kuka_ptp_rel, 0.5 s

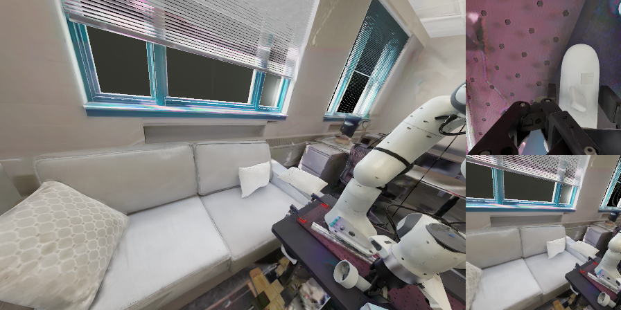R joints 5 -14 146 -168 55 167 77, -185 179 340, 6 -11 -99, -32 94 -12, 55. Camera -106 819 946, 73 -53 -44, -53 -84 14

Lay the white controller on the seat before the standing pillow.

PTP_REL {A1 1.31, A2 1.15, A3 -1.84, A4 -0.78, A5 -3.30, A6 0.11, A7 2.72}
GRIP(14.6)
